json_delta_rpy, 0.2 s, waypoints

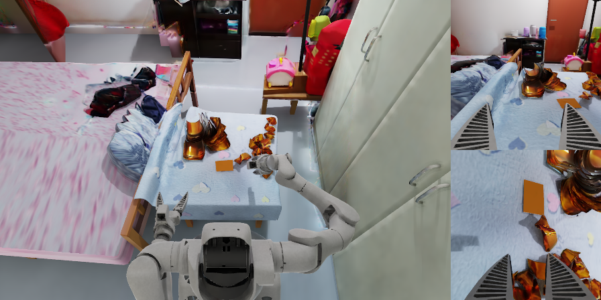R 572 -140 110, 44 24 -87, 88 9 47, 59. L 343 258 242, 94 -1 -35, 0 -100 2, 119. Camera -170 -17 1381, 56 3 -83, 1 -100 -2

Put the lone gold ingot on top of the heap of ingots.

{"right": {"position": {"x": 34.5, "y": 14.2, "z": -0.2}, "rotation": {"roll": -5.9, "pitch": 1.4, "yaw": 7.3}, "grip": 0.51}}
